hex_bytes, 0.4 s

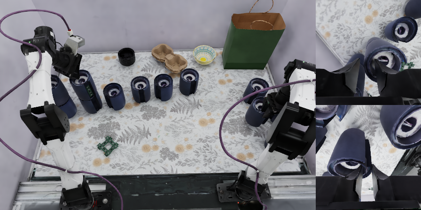R 412 809 469, 4 100 -5, 4 -6 -100, 18. L -367 731 628, 26 85 46, 86 1 -51, 35. Camera 952, -2 84 54, 100 3 0

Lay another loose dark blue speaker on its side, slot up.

73E8596D08268A668CFFF8038038018008008009E5
